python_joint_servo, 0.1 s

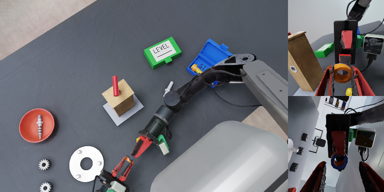R joints -1 150 -70 65 -22 143, 256 74 151, -25 97 1, -30 -9 95, 38. L joints 16 117 -53 50 -24 25, 250 110 149, 28 -96 4, -90 -28 -33, 24. Camera 222 61 919, 21 -17 -96, -63 -77 0
right.servo_j([-0.011, 2.622, -1.216, 1.139, -0.392, 2.490])
right.gripper.move(0.038)
left.servo_j([0.277, 2.049, -0.928, 0.878, -0.415, 0.428])
left.gripper.move(0.024)

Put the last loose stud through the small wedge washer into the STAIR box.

right.servo_j([0.000, 2.576, -1.219, 1.163, -0.425, 2.470])
left.gripper.move(0.011)
